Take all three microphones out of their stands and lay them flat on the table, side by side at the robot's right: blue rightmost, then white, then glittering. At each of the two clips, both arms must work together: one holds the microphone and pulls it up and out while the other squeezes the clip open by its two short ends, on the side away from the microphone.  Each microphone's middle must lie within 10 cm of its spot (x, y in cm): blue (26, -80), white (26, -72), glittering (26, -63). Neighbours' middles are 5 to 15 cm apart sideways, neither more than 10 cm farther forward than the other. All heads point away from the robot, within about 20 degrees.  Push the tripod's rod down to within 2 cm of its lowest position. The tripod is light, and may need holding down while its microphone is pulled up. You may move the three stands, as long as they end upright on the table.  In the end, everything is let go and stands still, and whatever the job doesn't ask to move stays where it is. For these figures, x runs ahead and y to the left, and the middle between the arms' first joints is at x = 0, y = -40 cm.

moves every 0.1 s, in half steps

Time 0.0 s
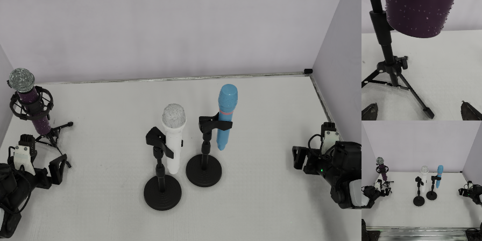C550 R596698384493552585401485502093 L406688376523530592597491478094

L516500491502512500466
L535500482502524500466
L572500468504546502478
L602496457506568502500
L629492453508584502500
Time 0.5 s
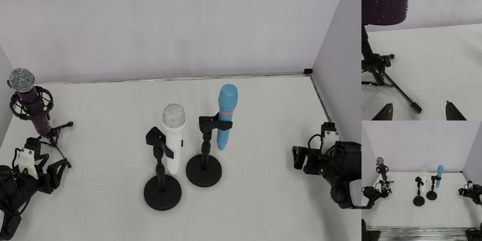C550 R596698384493552585401485502093 L413689373538530587592492463060

L647492452508594500500
L659492454508600498500
L658488464510602497500
L654486470510600495500
L650488470510600493500
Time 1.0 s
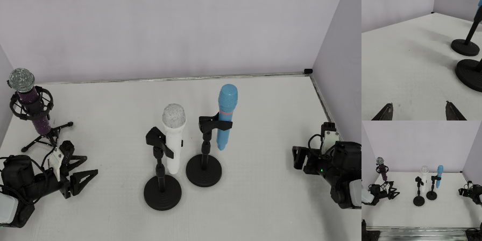C550 R596698384493552585401485502093 L439689367578528556560493420060

L646492466509600488500
L642494463509600486500
L634496459507596482500
L628496457505594480500
L606496455503578482500
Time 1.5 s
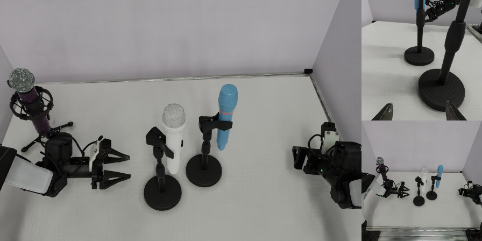C550 R596698384493552585401485502093 L466690365598520508509495401060

L586496456501564484500
L548492462499542488500
L523490473498526492500
L507490482498516494500
L505488488498512494500
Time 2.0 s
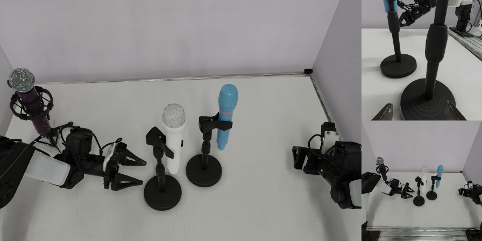C550 R596698384493552585401485502093 L474691361598516490491495401060

L504488492500510494500
L504488492500510496500
L504488492500510496500
L504488492500510496500
L504486494500510494500
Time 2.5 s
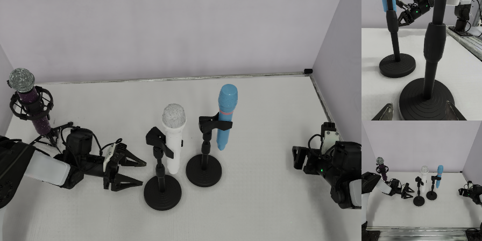C550 R596698384493552585401485502093 L474691361598516490490495401060

L504486494500510494500
L504484494500510494500
L504484496500510494500
L504486496500510494500
L504486496500508494500
L504486496500508496500
L504486496500508496500
L504488496500508496500
L504486496500508496500
L504486496500508494500
L504486496500508494500
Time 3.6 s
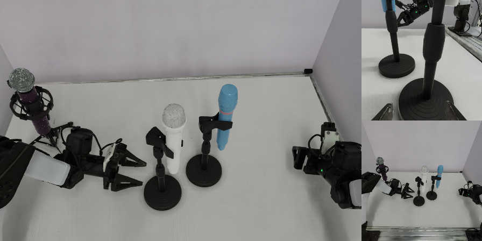C550 R596698384493552585401485502093 L474691361598516489490495401060

L504486496500508494500
L504486496500508496500
L504488496498508496500
L504488496498508496500
L504490496498508496500
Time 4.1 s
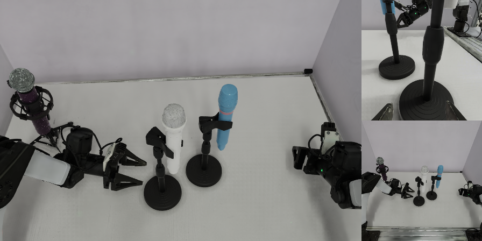C550 R596698384493552585401485502093 L474690361598515488489496401060

L504492496498506496500
L504492496498506498500
L504492496498506498500
L502492496498506498500
L515492491500512496500
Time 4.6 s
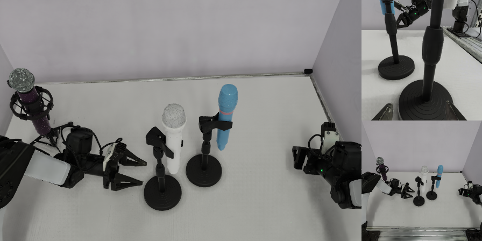C550 R596698384493552585401485502093 L474690361598515488489496401060

L527490485502516496500
L541492482504520496500
L549496477502522496500
L551500475502520496500
L547502476500518496500
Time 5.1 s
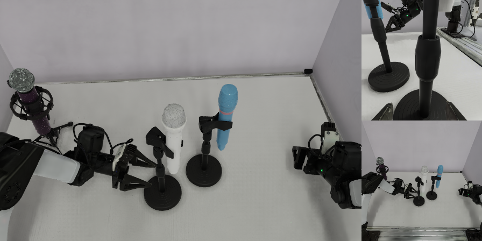C550 R596698384493552585401485502093 L481690358597514480480498402060

L543502478500516496500
L543496484502514496500
L530492492502510496460
L520490495502508496460
L510492499500504498460
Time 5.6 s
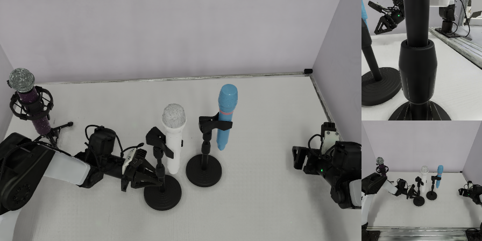C550 R596698384493552585401485502093 L487691355596514475475499403019

L506492500500504498478
L506494500500504498484
L506494500500504498484
L506494500500504498484
L506494500
L508476500504506492490
L508460500511510489490
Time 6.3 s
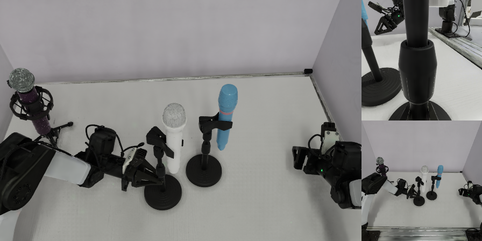C550 R596698384493552585401485502093 L487691356596514475474499403017

L506460492511506489490
L505462482511502489490
L504462468513498489490
L500462456513492489490
L499460448511488491490
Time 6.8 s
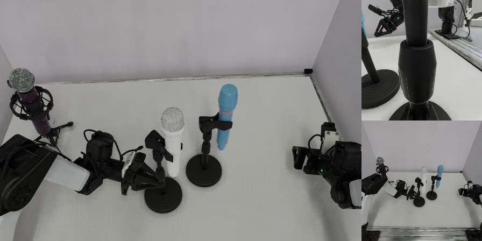C550 R596698384493552585401485502093 L487691352597512477477501403017

L497460444510484493490
L497458446510480493490
L497456448512478493490
R482488491504494500490 L495462450510474493490
R465476480506490498490 L495468448508474494490
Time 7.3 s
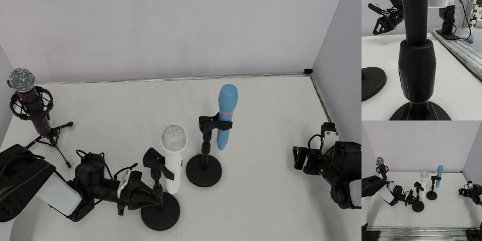C550 R596698383493553585401485501087 L486691340598513487486500401017

R427456470512478499493 L493476446504472494490
R392430468522470499500 L491482443502470496490
R365424479530466502500 L491486447500472498490
R353434486530466504500 L488492453500474500490
R352438492532470506500 L491492474500480500540
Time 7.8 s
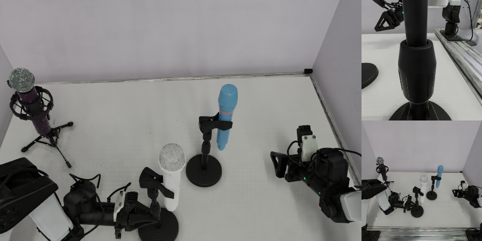C550 R572690377473544585404486476083 L485691329599513499499500400018

R354430496536472510500 L493492490500484500540
R362418487535474512500 L494490500500490500540
R367404479537474514500 L494484506502490498531
R378382464539472516500 L470480504502492498527
R382366454539472518500 L446478501502492498515
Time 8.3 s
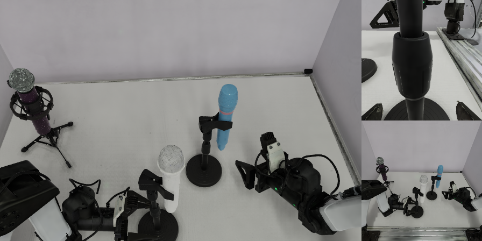C550 R545683368451533581413488452083 L483692327599515502502498400083

R393348442539472520500 L412464501504494496500
R399344433537472520500 L390452504506496494500
R410354421531472516500 L393422512509500490500
R416368414527474511500 L407404511509506490500
R425378408524476507500 L429382512509510490500
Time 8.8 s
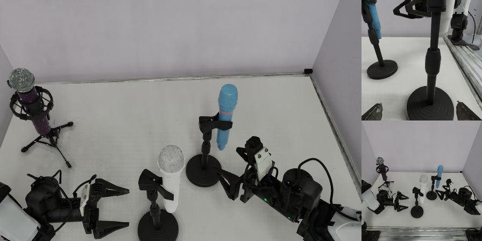C550 R525658351430511571428489431083 L465679333599510509508502400083

R429382406522476505500 L439376515504510494500
R435382404520478503500 L465366520498510498500
R437380405518478503500 L487362525492512502500
R441386407518480503500 L519374513486518505500
R442392413516484503500 L542392504480522509500
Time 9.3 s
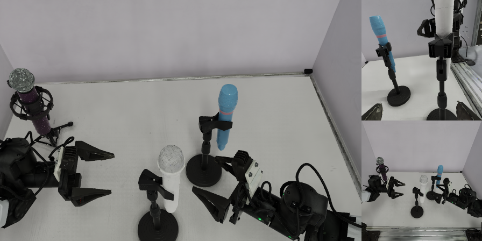C550 R510638330417501555445494417083 L462648339600504502502512401083

R453416439514490499500 L555438491477524511500
R460432462510496499500 L559470481477524511500
R479456489508502498500 L537502482481516511500
R488476499504504498500 L516516493485506509500
R494484502504504498500 L502512496492502506500
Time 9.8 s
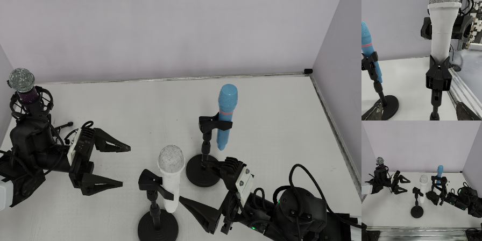C550 R504630323414499551449498414083 L470641338599508490490502401083

R496480502 L498504498
R496476502
R496474502
R496474502
R496472502504502504500
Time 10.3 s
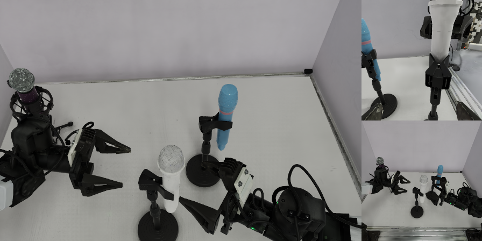C550 R504631323414500551449498414083 L470642337599509490490501401083

R496472500504502504500
R496472500504502504500
R496472502504502504500
R496472500504502504500
R496472500504502504500
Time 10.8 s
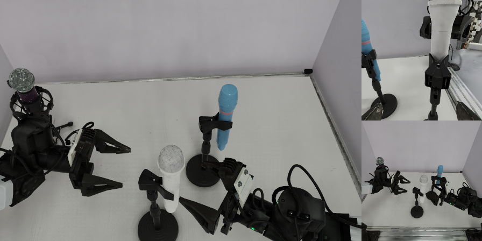C550 R504631323414501551449499414083 L470642337599509490489501401083

R496470500504502504500
R496470502504502504500
R496470502504502504500
R496470500504502506500
R496470500504502506500
R496470500504502506500
R496470500504502506500
R496470500504502506500
R496470500504502506500
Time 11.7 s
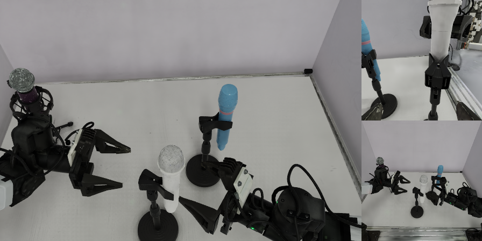C550 R504631323414501552448498414083 L470642337599509489489501401083

R498474500504502504500
R498482502
R500492502
R500496502
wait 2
R484492499
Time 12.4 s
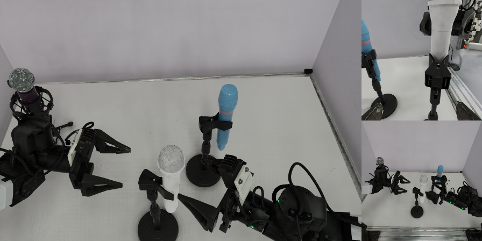C550 R504628323415499552448499415083 L470642337599509489489501401083

R470488498
R456486504 L511494487500506500500
R451490509500500498500 L519490475500514500500
R455492518 L532490468500518500500
R461492520 L542496462500522500500
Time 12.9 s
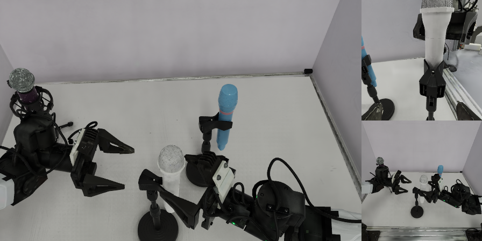C550 R495627324415500552448499415083 L473639334598508484484503401083

R475494517500500500460 L548506466498520502500
R487492511502500502460 L551514473496518502500
R498488506502500502460 L549522481494514504500
R502490506502500502460 L547522486494512504500
R502490506502500502460 L534518496496506502460
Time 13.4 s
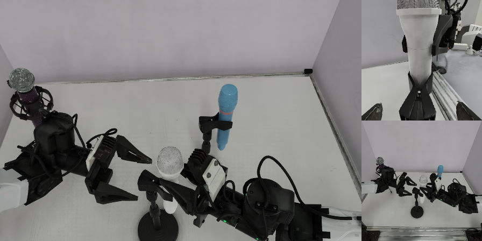C550 R492627325415501553447500415034 L481639328596508472472502404077

R502492504502498502466 L524512503498502502460
R502492504502498502466 L514512507498498502460
R502492504502498502466 L510512509498498502460
R502492504 L508512506496498502461
R502492504 L510512503498500502472
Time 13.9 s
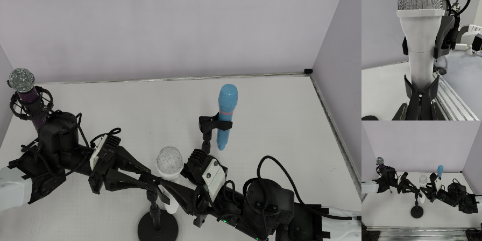C550 R492627325415501553447501415034 L482639329596508472472502404028

R502492504 L510512503498500502473
R502490504 L510514503498500502473
R502492504 L510512503
R502492504 L510512503
R502492504 L510512503
R502492504 L510512503
R500490504 L510512503
R500464504 L504512500
R500438500 L498512498
R500390500500498506490 L498512498
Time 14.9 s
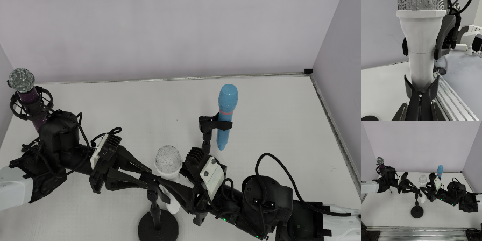C550 R492627326415506552448502415034 L483639329596508472472502404028

R504342498501498512490 L498512498
R508300498505500520490 L498512500
R512306497503500518490 L498512500
R514372495 L498512500
R508412496496500494490 L498512500
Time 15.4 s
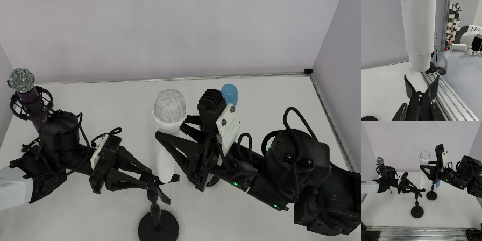C550 R493589326415491552448498415034 L483639329596508472471502404028

R518490507489506477490 L498512500500498502540
R531550518482514465490 L498512500500498502540
R566612531469524450490 L498512500500498502540
R602636543461534444490 L498512500498498502529
R635642553455542444490 L476510507498498502525
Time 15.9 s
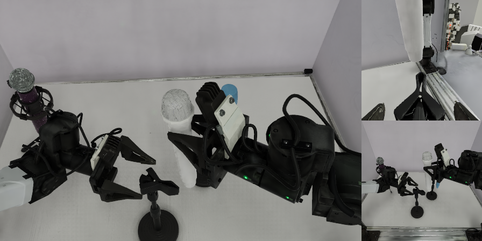C550 R500597329420515558441501419034 L483639329596508471471503404085

R653648556451548445490 L451508513498498502515
R651664554445548445490 L431508526496496504492
R648682550441548443490 L416506536496494504491
R646692546437546445490 L430510568496480508494
R646694538435544449490 L449510601499468512500
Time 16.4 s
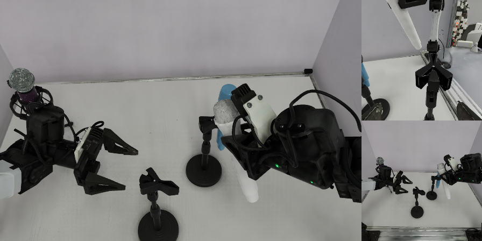C550 R525621342449554567421501439034 L472642338597510480479501402084

R643692529432542454490 L500518624499454512500
R637686523430540460490 L541538638493440516500
R625688519430540466490 L588550627490432505500
R613694516427542470490 L620538620492428496500
R608696510427540474490 L634516611501430482500
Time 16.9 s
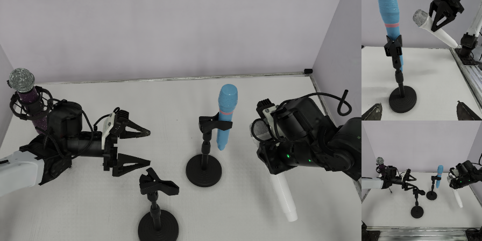C550 R550652351480584550407501463034 L484652356598518507508496400084

R608690508427540478490 L632506611503432474500
R612680506429540484490 L603484601507446472500
R610674506431540486490 L577460590511458473500
R600668499434534491490 L537444566511472477500
R588660497440530495490 L512442545511480481500
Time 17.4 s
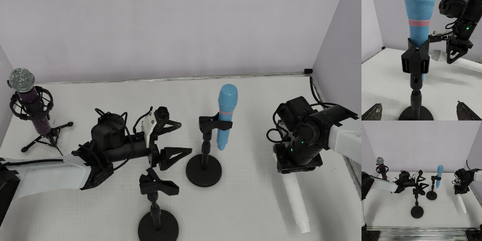C550 R570684358499599515400500491034 L503657368595512529530496405084

R557640487458516498490 L499454526507486486500
R529620481474508501490 L499466518505492490500
R507590474486500501490 L499472514504494492500
R499566476492498502490 L499472512504494492500
R503554478494498500490 L499472512504494492500
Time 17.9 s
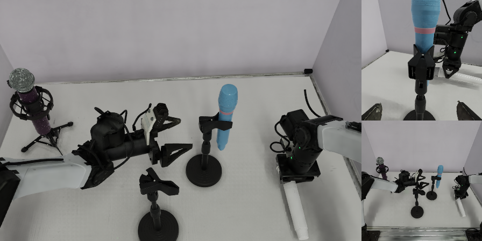C550 R576702359499600504400499498034 L503656370594510532532496405084

R505550476492498498490 L499472510504496492500
R507542472490498497490 L499472510504496492500
R508532470488498497490 L499472510504496492500
R508522466488498495523 L499472510504496492500
R508518464488498495523 L499472510504496492500
